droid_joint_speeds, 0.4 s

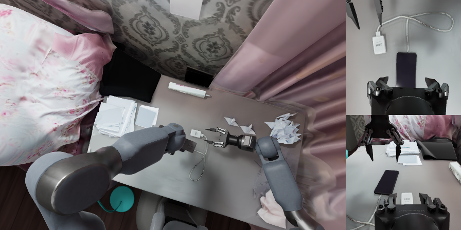R joints -14 51 -31 73 31 -3 -61, 499 -16 93, -2 85 -52, 100 2 0, 54. L joints -64 -71 124 -103 -72 23 29, 419 127 107, -1 -7 -100, -99 12 0, 88. Camera 398 140 1021, 17 5 -99, 27 -96 0

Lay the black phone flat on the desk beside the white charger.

[0.00, 0.00, 0.00, 0.00, 0.00, 0.00, 0.00, 0.48, 0.00, 0.00, 0.00, 0.00, 0.00, 0.00, 0.00, 0.15]
